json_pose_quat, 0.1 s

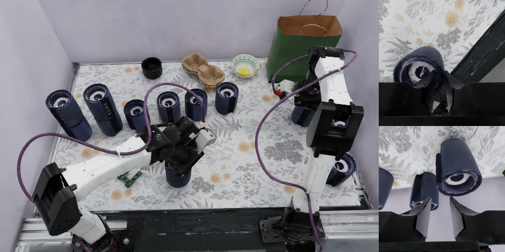R 392 -456 142, 2 -11 -99, 99 -17 4, 35. L 181 22 138, 18 -39 -90, -84 -54 7, 17. Camera -178 11 952, 54 -1 -84, -6 -100 -3
{"right": {"position": [0.392, -0.456, 0.142], "rotation": [0.047, 0.764, 0.644, -0.026], "gripper": 0.035}, "left": {"position": [0.181, 0.022, 0.138], "rotation": [0.135, 0.861, -0.459, 0.174], "gripper": 0.017}}

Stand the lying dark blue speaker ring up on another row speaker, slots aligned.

{"right": {"position": [0.392, -0.456, 0.143]}, "left": {"position": [0.224, 0.034, 0.199], "rotation": [0.133, 0.877, -0.389, 0.248], "gripper": 0.000}}
